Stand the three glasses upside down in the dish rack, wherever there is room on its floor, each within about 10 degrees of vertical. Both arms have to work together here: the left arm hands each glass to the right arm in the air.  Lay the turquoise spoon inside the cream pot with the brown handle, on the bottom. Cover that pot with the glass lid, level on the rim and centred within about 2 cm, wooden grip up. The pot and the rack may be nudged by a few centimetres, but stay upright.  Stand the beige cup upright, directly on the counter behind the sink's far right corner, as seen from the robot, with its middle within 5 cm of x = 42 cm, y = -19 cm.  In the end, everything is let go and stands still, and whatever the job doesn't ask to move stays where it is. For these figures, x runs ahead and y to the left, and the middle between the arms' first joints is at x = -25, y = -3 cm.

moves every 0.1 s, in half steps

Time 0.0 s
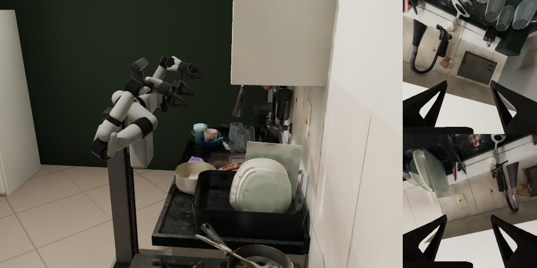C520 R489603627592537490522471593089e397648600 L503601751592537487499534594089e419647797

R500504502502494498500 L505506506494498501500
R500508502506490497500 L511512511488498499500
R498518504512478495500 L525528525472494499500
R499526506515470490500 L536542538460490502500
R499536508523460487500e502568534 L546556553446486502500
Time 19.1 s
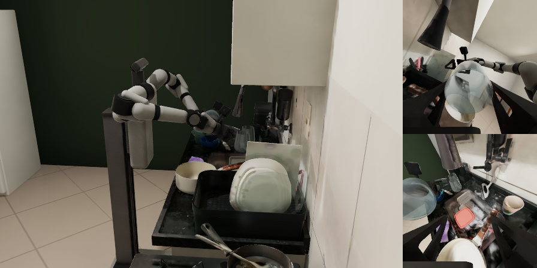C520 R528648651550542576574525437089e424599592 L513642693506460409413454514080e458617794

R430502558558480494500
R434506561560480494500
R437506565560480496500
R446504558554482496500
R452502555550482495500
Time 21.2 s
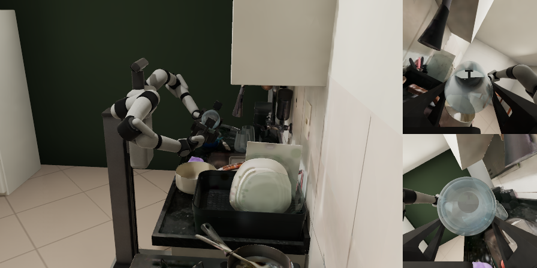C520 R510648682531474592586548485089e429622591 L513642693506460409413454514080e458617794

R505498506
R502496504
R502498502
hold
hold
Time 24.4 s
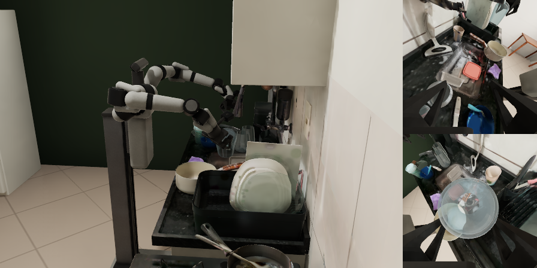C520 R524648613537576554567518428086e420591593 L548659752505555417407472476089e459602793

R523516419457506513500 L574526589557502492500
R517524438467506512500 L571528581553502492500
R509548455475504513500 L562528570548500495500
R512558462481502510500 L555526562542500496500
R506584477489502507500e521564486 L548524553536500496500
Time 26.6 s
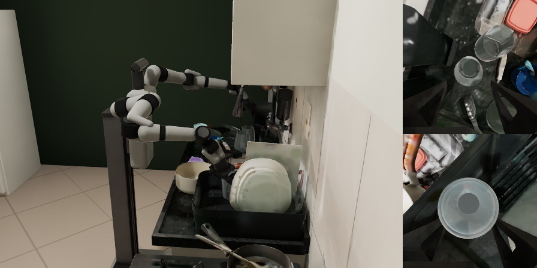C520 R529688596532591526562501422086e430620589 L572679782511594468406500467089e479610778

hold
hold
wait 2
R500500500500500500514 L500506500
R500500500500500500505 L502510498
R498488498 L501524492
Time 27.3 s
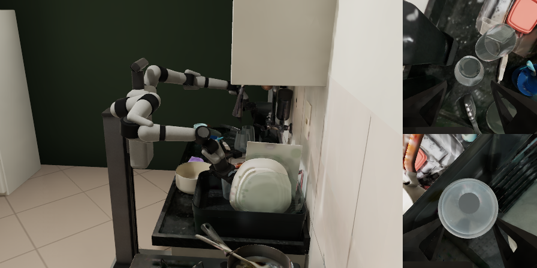C520 R529687596532591526563501422089e430619589 L572680782512594468406501466089e479611778

R496476496 L503532488
R493446495 L502542484
R494420497 L502546484
R496402496 L502542486
R493404495 L503538488
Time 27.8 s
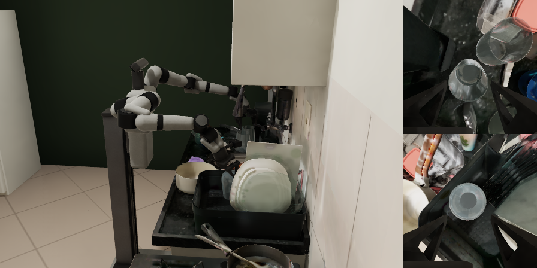C520 R528673594532591526562500422089e428610589 L573689779512594468406501466089e481616776

R492426497 L503528492
R494442501 L501520492
R494462505 L501514494
R494474505 L502512496
R494486505 L502508496
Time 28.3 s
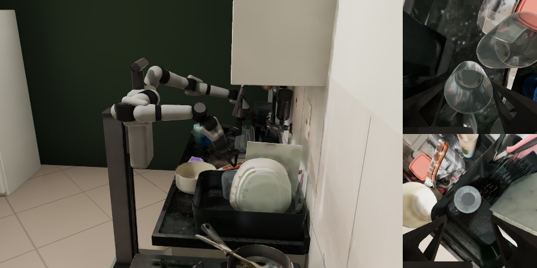C520 R528662594532591525562500422089e427604590 L573694777512594468406500467089e482618775

R496494504 L500504498
R496498504
R496498504
R496496504
R496498504
R498498504
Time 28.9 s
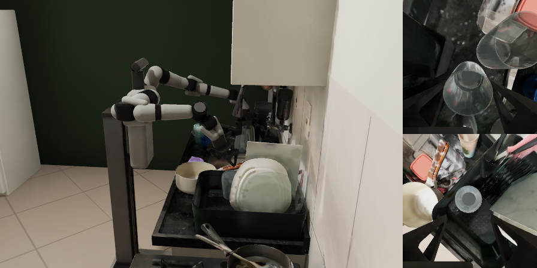C520 R527662594532591526562501422089e427604590 L573694777512594468406500467089e482618774

hold
hold
hold
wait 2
L500500500500502500493
L500500500500502500493
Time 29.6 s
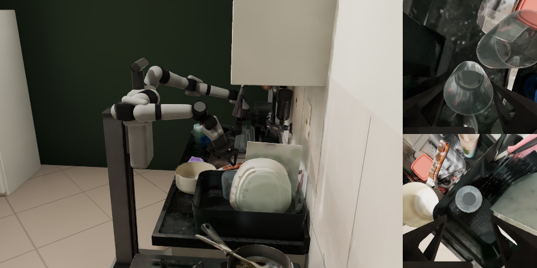C520 R527661594531591526562501422089e427604590 L573694777512594469405501467085e482618774

L500500498498500502486
L498502498498500502486
L498502498498500500486
L498502498500500500493
L500500496500500500493
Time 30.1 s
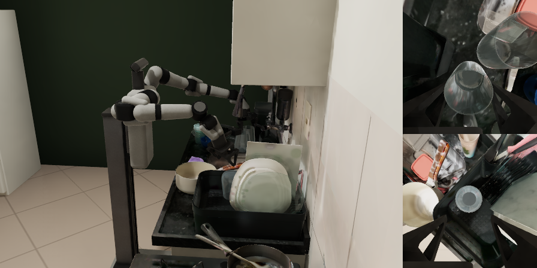C520 R527661594531591526562501422089e427604590 L574694777512594468406501467078e482618774

R498500502502498500500 L498494500500500500493
R496498504504498500500 L496486502
R497498508506498499500 L494464505
R495500507506500497500 L493448511
R494498515512498497500 L496412517
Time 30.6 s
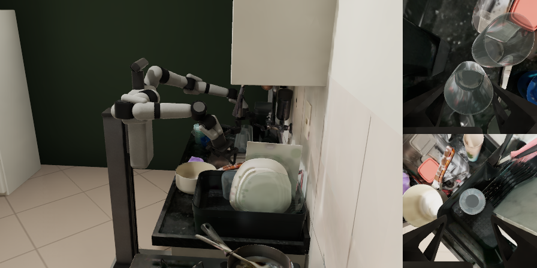C520 R526660597532589532564505423089e426601590 L570691777509594468405498468078e480615777

R492496515514498497500 L496384521
R487492528521498494500 L492366521
R484490536527498491500 L486362522500498496490
R479484545535496488500 L476378505490498499490
R478480553543494485500 L470396487480496500490
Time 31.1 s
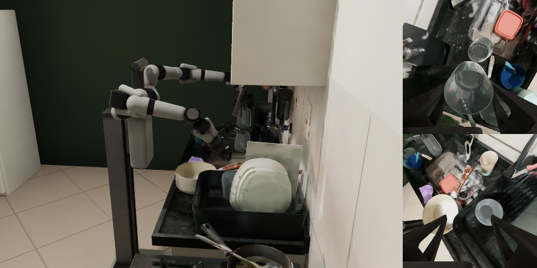C520 R522658609535575556568521430089e421593593 L566663778510592462405497468078e471602783

R474478555545494487500 L458426462468498501490
R472478561547494487500 L450446447460498504490
R473478565547494487500 L440466432451496507490
R473480563547492487500 L433476421445496508490
R473478565547492487500 L431484415441496508490
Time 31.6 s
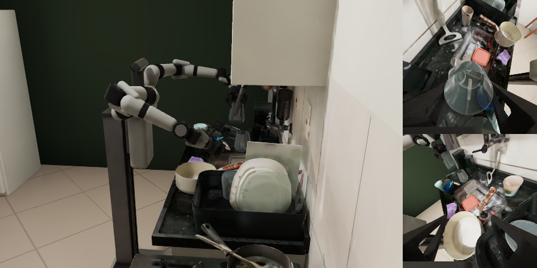C520 R515653625537540584576539448089e418589595 L551652759505568427406478473078e460598791

R473480567547492487500 L429488415439496509490
R473482569547492487500 L430482411436496507490
R473484571549494487500 L430480409437496509490
R475486581551492488500 L432480407437496509490
R473490585549492489500 L431478405435496509490
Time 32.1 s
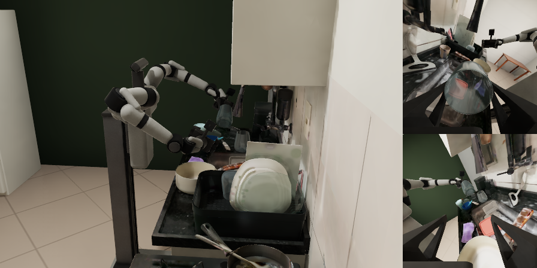C520 R508647644533497594584546472089e419595593 L532648734503516401409459491078e451600796

R479492587543494489500 L431478401435496509490
R483498586537494492500 L431478397437496509490
R494504577524498495500 L437482396443498508490
R501512568512502501500 L445482399449498508490
R506512556 L462482408464498506490
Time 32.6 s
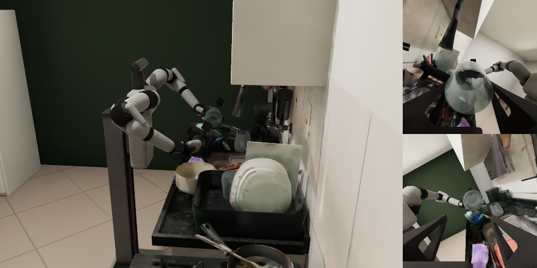C520 R505646664528474593588546486089e423608590 L516645708506467406413453511078e452609797

R505514550 L473484414478500504490
R504514538 L487484433490500499490
R503510530 L490486441
R504510520 L494490460
R504510516 L493490473
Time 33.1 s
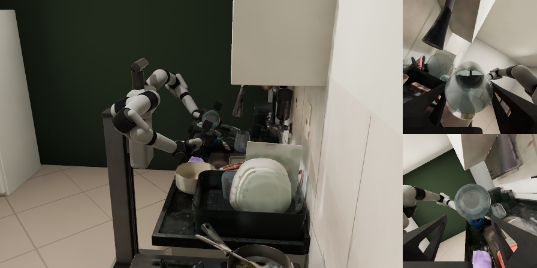C520 R506647672528473592588546487089e425614590 L514643695507461408413452514078e457616795

R503510508 L497492486
R500508502 L497492492
R502508500 L498492496
R502508500 L498492496
R500508500 L498492496
R500508500 L500494496
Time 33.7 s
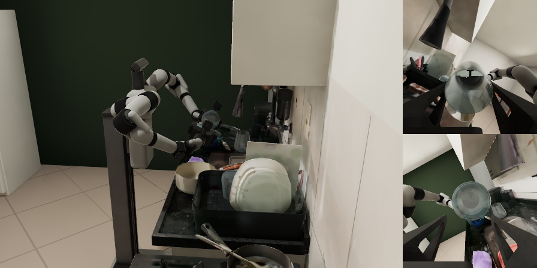C520 R506648673528473592588546486089e425615590 L513643693507460408413453514078e458617795

R502504500 L500494498
L500496498
hold
hold
hold
R505498513
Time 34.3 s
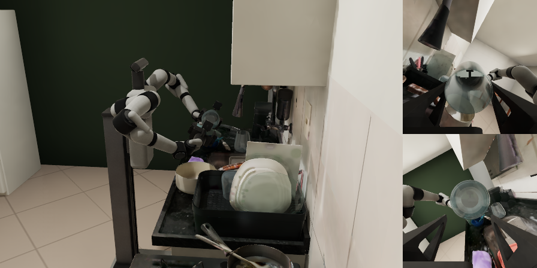C520 R507648673529474592587547486089e425616590 L513642693507460408413453514078e458617795

R511496527500502498500
R513488543
R516484553
R514484541
R509486527
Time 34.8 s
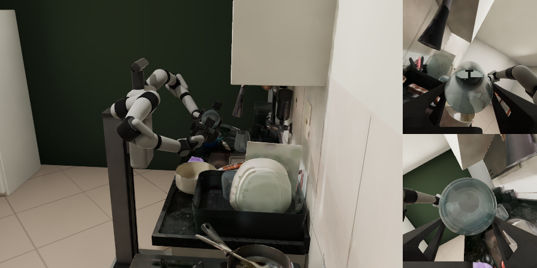C520 R509648683530474592587548485089e429623590 L513642693506460408413453514078e458617795

R505492512
R502492504e506490501
R502492500e504486502
R504492498
R504492498
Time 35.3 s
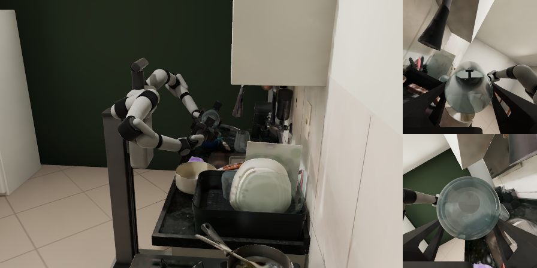C520 R509647684530474592586548485089e429622591 L513642693506460408413453514078e458617795

R504492498
R500496498
hold
hold
hold
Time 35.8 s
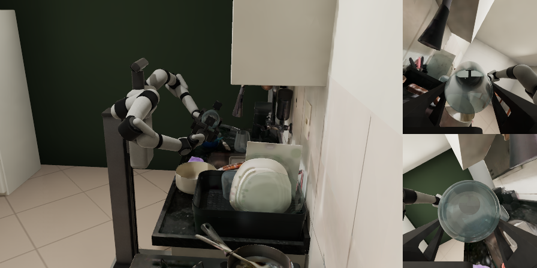C520 R510646684530473592587547485089e430622591 L513642693506460408413453514078e458617795

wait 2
R500500500500500500494
R500500500500500502494
R500500500500500502488
R500500502500500500488
R500500502500500500494
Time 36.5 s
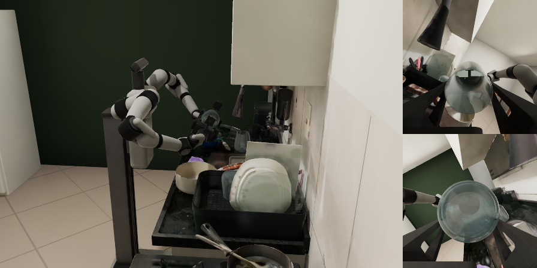C520 R510646684530474592587547485084e430622591 L513642693506460408413453514078e458617795

R500500502500500500494
R500500500500500500494
R500500500500500500504
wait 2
L500500502500500500514
L500500502500500500514
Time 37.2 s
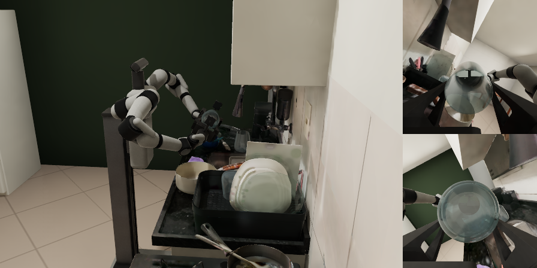C520 R510646684530474592587547485084e429621591 L513642693506460408413453514084e458616795

R499500486 L501502512500500500510
R497496472 L502504522
R493492438496502500500 L507508546502500502500
R495490412490502501500 L511512563
R501492381470506505500 L530524577522496502500
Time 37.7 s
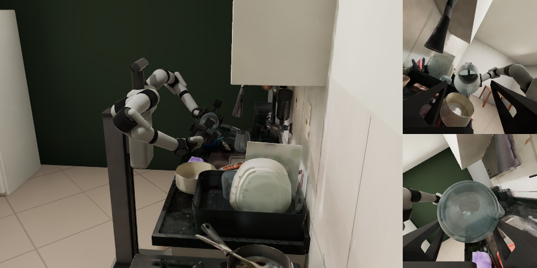C520 R508646674530476592586548484084e425613590 L514642700505460409412454515089e455614796

R503494363455508509500 L543530582541494504500
R506496350443510512500 L555528585554490500500
R508496352439510513500 L561528582560490500500
R508496354439510513500 L561530578563490501500
R505498357437508515500 L560530576563490501500
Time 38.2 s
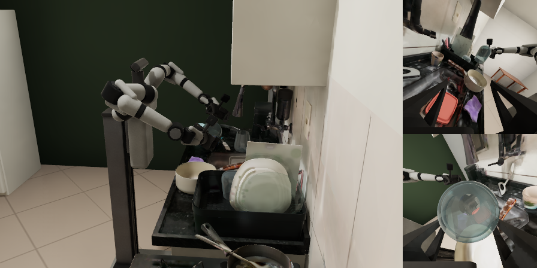C520 R510648634538531587577543452084e414586597 L528651721513510401414452484089e449600796

R504500355437510517500 L560528572563492501500
R506498354437510515500 L560528570561492502500
R505500359439510515500 L559526564561492502500
R505502363439510515500e515476510 L557528562561492502500
R505510375445510516500e523482506 L557526560559492502500
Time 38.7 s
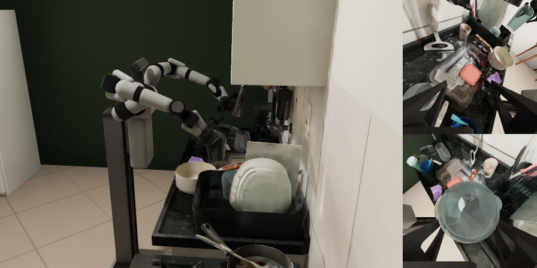C520 R513647599536576554569517429085e414580600 L542659739518560422417467455089e452596794

R499524381452512517500 L557526558557492502500
R496548404461510514500 L552526551552492500500
R500558424469506507500 L547526547546494501500
R501580454480504504500 L541528544540494502500
R503596470488504503500 L539526542538494502500
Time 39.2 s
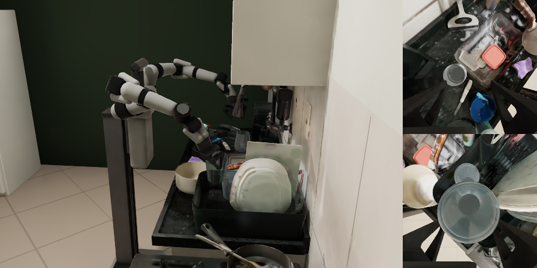C520 R512661579532591527562502422085e419583598 L554666752521587456420489441089e462597788

R501604492 L532528535534494500500
R502600498 L527530529528496501500
R502582498 L514540521518496502500
R504568498 L506546515510496503500
R506552497 L501544510506498503500
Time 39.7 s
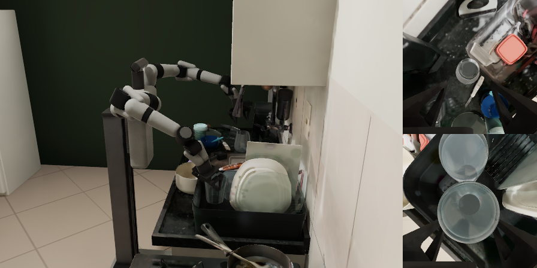C520 R511683579530592527562503422085e423593593 L560672756523593472422501438089e468599784

R506542497 L495548511
R506526497 L495536509
R508514495 L497528508
R508506495 L497518508
R506502497 L497514508
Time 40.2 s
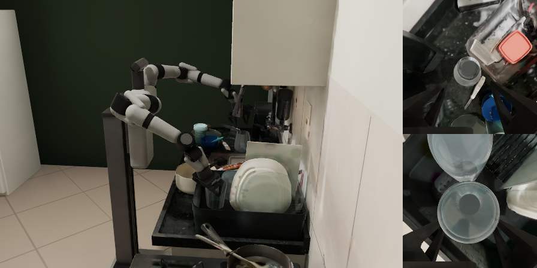C520 R512688579530591527562503422085e424598591 L560677756522594473422501438089e469601784

R506500495 L497510508
R506500497 L497510508
R506498497 L497510506
R504498496 L497510508
R504498496 L497508506
L499506506
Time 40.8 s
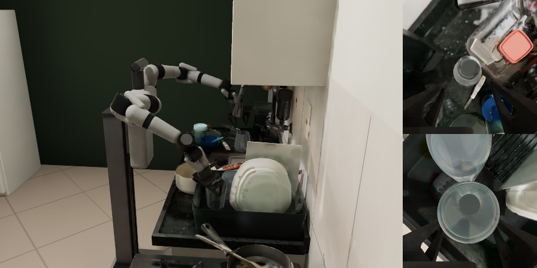C520 R512688579531591527562502422085e424598591 L559678757522594473422500437089e469602784

hold
hold
hold
hold
R500500500500500500514 L500504498
R500500500500500500506 L502510496
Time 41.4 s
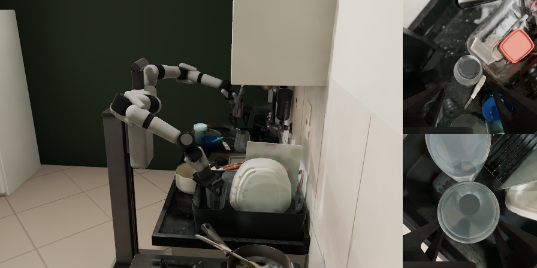C520 R512688578531591527562502422087e424597591 L559679757522594474422500437089e470602784

R498488500500500500505 L505524493
R494478499 L509532491
R492448499 L509540489
R492418497 L513542487
R494404499 L513538489
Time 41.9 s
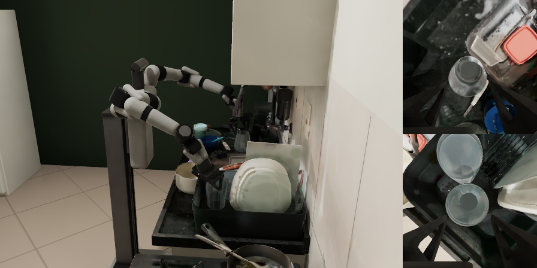C520 R512677576532591525562500421089e422591594 L561688756521594474422500437089e473607783

R494408501 L511534489
R490430505 L509522491
R488444505 L509516493
R490464505 L509510493
R492476505 L510506495
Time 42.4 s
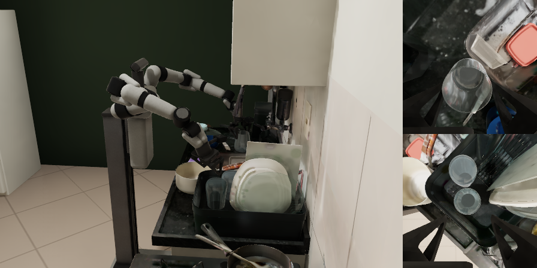C520 R511662576532591525562500422089e420582598 L562694755521594474422500437089e475611781

R493492507 L506502497
R493496507 L506498497
R495500507 L506496497
R495500507 L506494497
R495500507 L506496497
R495500507 L506496497
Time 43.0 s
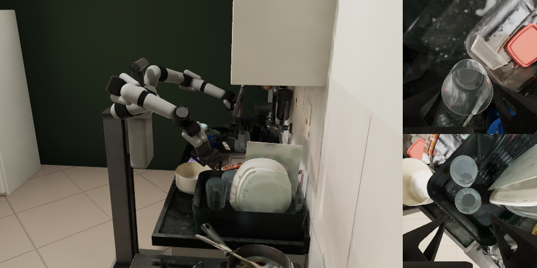C520 R511661576531591526562501422089e419582598 L562695754521594474422500437089e475611781

R496500504 L504496500
R496500502
hold
hold
hold
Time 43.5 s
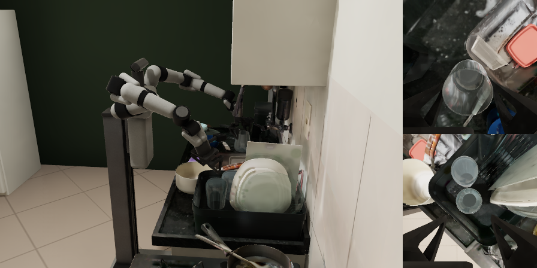C520 R510661576531591526562501422089e419582598 L563694754521594474422500437089e475611781

hold
L500500500500500500493
L500500500500500500493
L500500500500500500486
L500500500500500500486
L500500500500500500486
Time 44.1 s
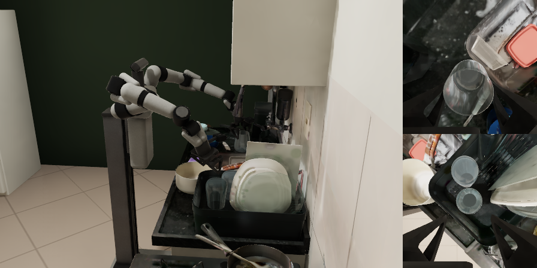C520 R510661577531591526562501422089e419582598 L563694754521594474422500437081e475611781

L500500500500500500493
L500500500500500500493
R501500506502498500500 L500492500500500500493
R499498512506498497500 L500484500
R499496524512498495500 L498462498
